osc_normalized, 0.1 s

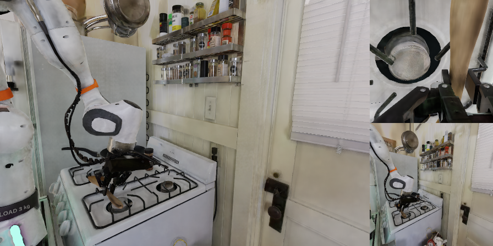R 261 9 86, -21 21 -96, -98 -3 21, 22. Camera 76 -645 464, 63 75 -17, 77 -64 3

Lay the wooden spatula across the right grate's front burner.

[0.000, 0.000, 0.000, 0.000, 0.000, 0.000, 0.90]
